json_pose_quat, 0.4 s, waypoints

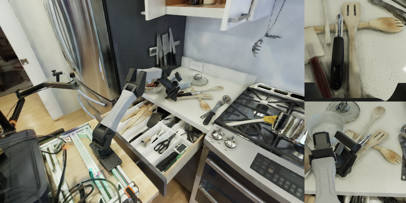R 592 60 14, 51 -49 -71, -67 -74 3, 43. Camera -130 -489 626, 55 60 -58, 72 -69 -3
{"arm": {"position": [0.592, 0.060, 0.014], "rotation": [0.149, 0.865, -0.328, 0.349], "gripper": 0.043}}

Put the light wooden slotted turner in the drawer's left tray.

{"arm": {"rotation": [0.148, 0.864, -0.329, 0.351], "gripper": 0.000}}
